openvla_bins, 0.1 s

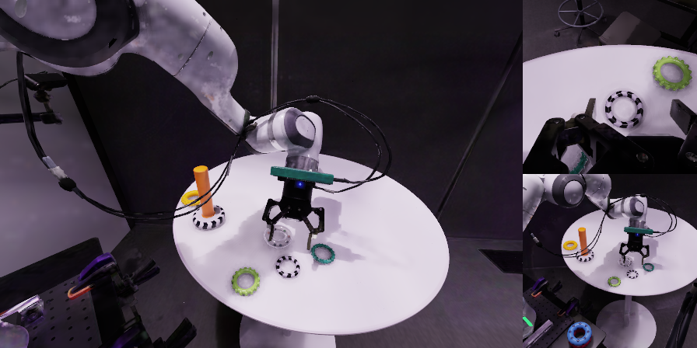R 67 175 487, -19 95 -23, -96 -13 25, 84. Camera 454, -1 -88 -48

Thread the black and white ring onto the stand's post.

129 130 129 128 128 128 255
